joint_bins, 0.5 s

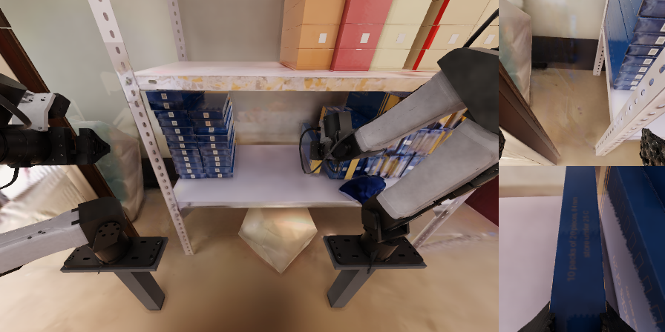R joints 13 76 22 20 14 9, 348 -274 90, 85 -7 -53, -7 -100 1, 20. L joints -50 8 54 -89 -40 -34, 107 356 236, 85 0 -52, 2 -100 3, 94. Camera -236 -4 426, 82 -1 -57, -1 -100 0

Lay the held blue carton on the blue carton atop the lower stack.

131 119 127 122 128 123 0 126 129 128 133 136 135 255
